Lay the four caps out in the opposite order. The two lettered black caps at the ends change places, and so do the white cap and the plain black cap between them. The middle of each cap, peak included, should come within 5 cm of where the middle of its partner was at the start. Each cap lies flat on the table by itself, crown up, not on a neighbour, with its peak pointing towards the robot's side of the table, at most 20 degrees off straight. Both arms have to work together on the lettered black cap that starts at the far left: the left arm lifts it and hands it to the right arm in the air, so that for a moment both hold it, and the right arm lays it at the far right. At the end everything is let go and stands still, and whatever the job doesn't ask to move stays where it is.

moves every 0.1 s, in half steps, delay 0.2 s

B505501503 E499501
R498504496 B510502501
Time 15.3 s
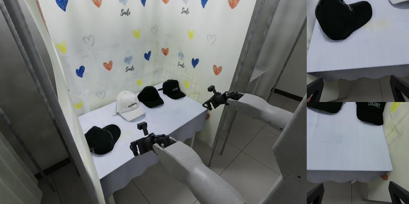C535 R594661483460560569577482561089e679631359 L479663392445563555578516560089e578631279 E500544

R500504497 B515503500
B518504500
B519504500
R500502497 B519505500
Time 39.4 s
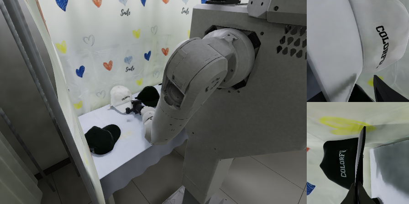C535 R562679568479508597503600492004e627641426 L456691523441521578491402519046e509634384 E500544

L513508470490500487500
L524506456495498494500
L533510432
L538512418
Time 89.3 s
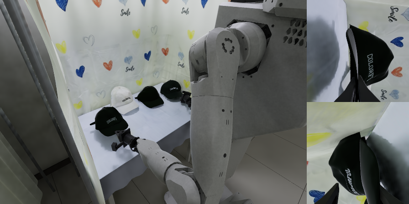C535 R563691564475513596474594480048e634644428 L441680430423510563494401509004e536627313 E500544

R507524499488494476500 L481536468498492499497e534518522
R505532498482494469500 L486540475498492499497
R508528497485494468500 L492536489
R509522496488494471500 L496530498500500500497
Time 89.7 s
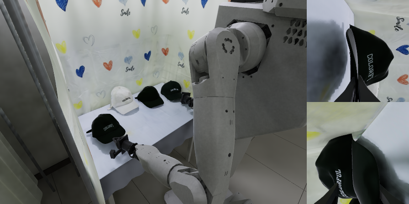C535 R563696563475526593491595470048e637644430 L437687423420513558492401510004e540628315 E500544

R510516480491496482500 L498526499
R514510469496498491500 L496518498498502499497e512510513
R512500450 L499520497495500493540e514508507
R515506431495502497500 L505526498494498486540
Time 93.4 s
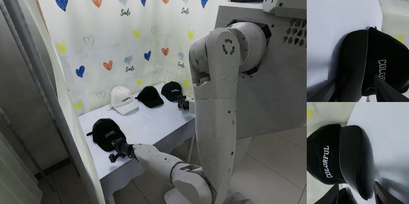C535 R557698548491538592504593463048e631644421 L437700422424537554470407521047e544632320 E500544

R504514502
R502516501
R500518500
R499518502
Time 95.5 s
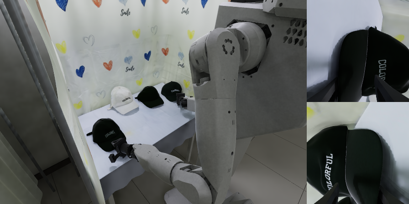C535 R556697560490533594505594467048e627643430 L437700422424537554470407521047e544632320 E500544

R500470491521500504466e514502494
R497450487519500503486e521504490
R509464491514502503491
R519482494517500502494
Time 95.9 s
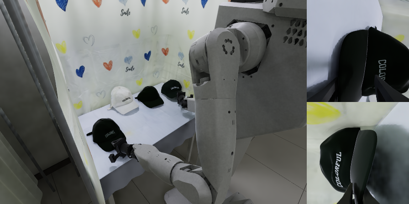C535 R556689561490517598503599483008e628643429 L437700422424537554470407521047e544632320 E500544

R520482497521500502495
R516470504523500503495
R511482505513500502495
R502488505
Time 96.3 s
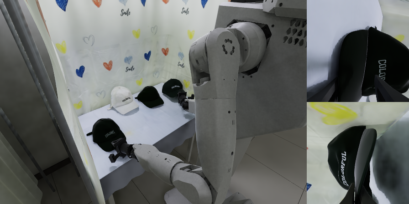C535 R558685558489506599502600495006e630644427 L437700422424537554470407521047e544632320 E500544

R500496504
R501496503
R499496502
R499496502
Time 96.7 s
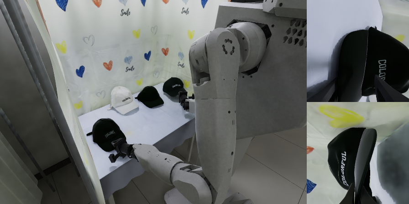C535 R559684559489502599502600498006e630644427 L437700422424537554470407521047e544632320 E500544

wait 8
L506502496
L510502494
L523502482
L534502473
L549496474
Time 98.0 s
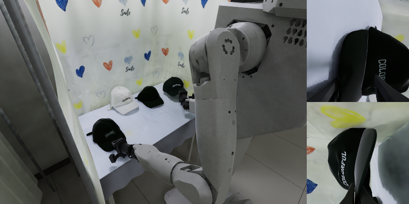C535 R559683559489502599502600498006e631644427 L437700422424537554470407521047e545631320 E500544

L555488481498502499500
L554472518500508500500
L552462556500512500500
L547460596502514501500
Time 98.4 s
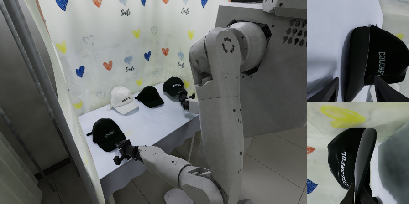C535 R559683559489502599502600498006e631644427 L446698417425538554469407522047e550629316 E500544

L537454620503514504500
L527462635503516504500
L521466639503516504500
L514476640503514504500
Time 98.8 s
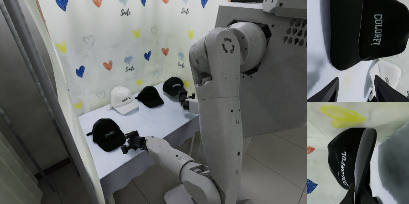C535 R559683559489502599501600498006e631644427 L457693435431539560470408525047e550630318 E500544

L511482641503514504500
R501502503 L509494641502514501500
Re511502510 L504498641502516501500
R498502508499488502495e529504517 L500502641503516504500
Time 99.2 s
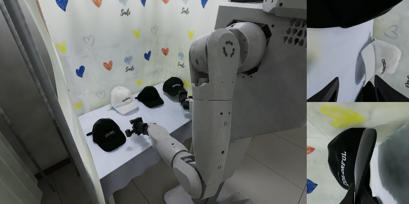C535 R559683559489502599501600498006e631644427 L462688462437538568474407527047e543637332 E500544

R503500517498478499495 L500504637503514504500
R505502512498486499495 L497502589501508503500
R511504523497486501495 L498504582502508501500
R496508529494476504495 L503516591500512500500
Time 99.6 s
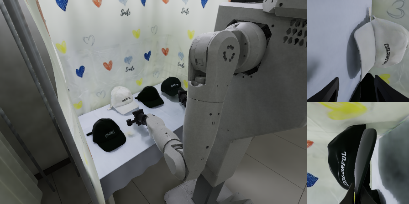C535 R557682561480502598501600498006e635644430 L463690488444537574477407529047e535642350 E500544

R490512537492480503495 L504520589500514500500
R497516541493492501495 L497500577504510502500
R493524528494496504495 L493496539503504504500
R489532512495492502495 L495498518
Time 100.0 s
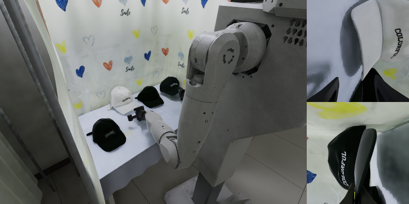C535 R558683567469505595500600494006e640643436 L464693503451538578479408532047e531643363 E500544

R498536504497492501495 L498506499
R504536502497490501495 L501506498
R506530501496494500495
R507520504
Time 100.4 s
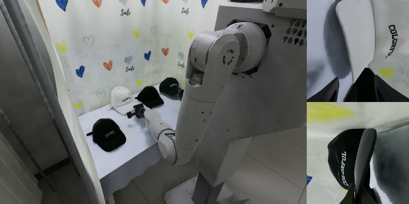C535 R557688570464507593498600492006e639643440 L463692507451537579480407531047e530643367 E500544

R504522500489502495495
R501528498482506491495
R505542498473510486540
R509554496468512484540
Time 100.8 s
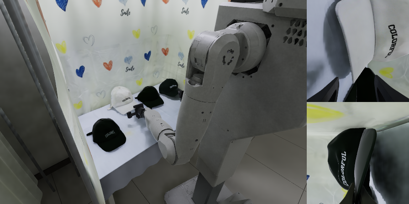C535 R557689571462509592499599490006e639642441 L463692507451537579480407531047e530643367 E500544

R506548488471510485536
R503536486475508487516
R502520474484506492500
R503512463491502495500
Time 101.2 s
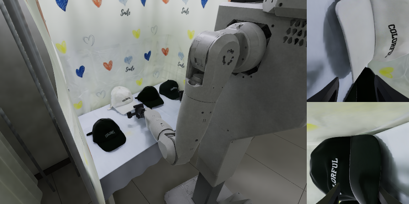C535 R560697571472531591508595470047e639642442 L463692507451537579480407531047e530643367 E500544

R507506447
R510512431497496496500
R496510424497484496500
R479506422497474496500
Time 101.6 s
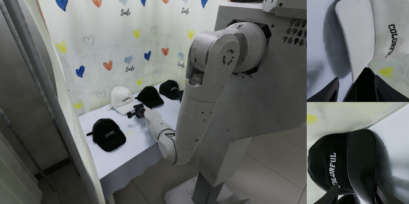C535 R559696565473535590508594466049e641643438 L463692507451537579480407531047e530643367 E500544

R451494424500466496500
R435494424500462496500
R417494429499460497500
R413496433499462497500
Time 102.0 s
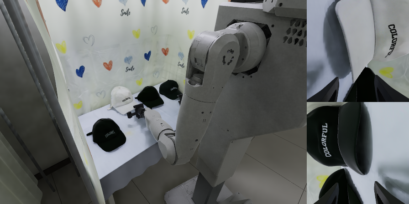C535 R553696550458537583516593467049e650643432 L463692507451536579480407531047e530643367 E500544

R411502441500462496500
R406502446502462496500
R409504458503460499500
R413510463501460498500
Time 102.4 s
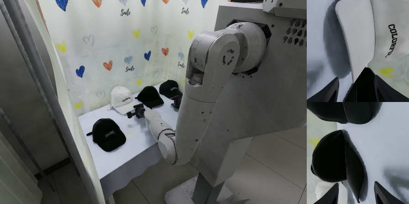C535 R534694536436537568524593472049e651643435 L463692507451536579480407531047e530643367 E500544

R434514475502466496500
R451510486502472496500
R476508494502484496500
R491508500502492496500
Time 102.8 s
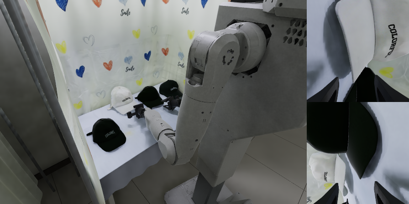C535 R517694528421536549530593480049e646642442 L463692507451536579480407531047e530643367 E500544

R501510498
R503514495
R504516493
R503514495
